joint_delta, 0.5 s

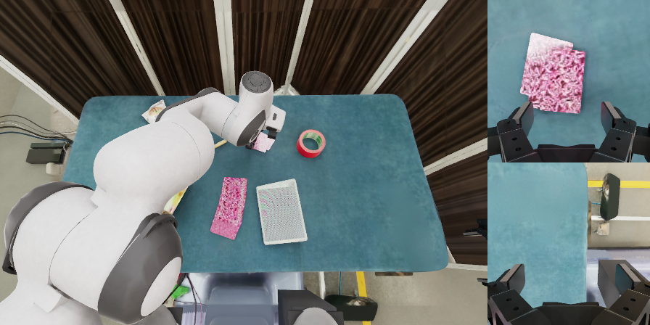R joints -17 -38 -28 -147 -19 111 12, 236 -527 304, -2 -1 -100, -100 -1 2, 85. L joints -17 37 -10 -98 10 138 29, 625 -51 81, 7 -2 -100, -96 27 -7, 64. Camera 239 -22 846, 35 1 -94, 2 -100 0

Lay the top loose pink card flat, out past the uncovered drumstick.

L491540504534509510500501
